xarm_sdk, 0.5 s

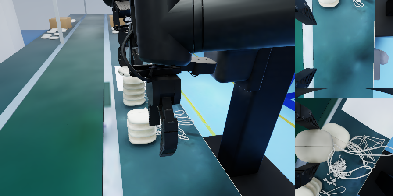R 356 -75 179, 0 0 -100, -49 87 0, 88. L 340 390 175, 1 3 -100, 1 100 3, 108. Camera 438 744 492, -17 -87 -47, -98 19 1
right.set_servo_cartesian([355.7, -74.8, 178.8, -179.9, 0.0, -150.4])
right.set_gripper_position(697)
left.set_servo_cartesian([340.5, 390.4, 174.9, 178.2, 0.5, 179.3])
left.set_gripper_position(850)

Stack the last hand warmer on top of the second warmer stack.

right.set_servo_cartesian([355.6, -18.8, 178.3, -180.2, 0.2, -157.1])
right.set_gripper_position(583)
left.set_servo_cartesian([340.4, 390.4, 174.9, 178.1, 0.5, 179.4])
left.set_gripper_position(848)
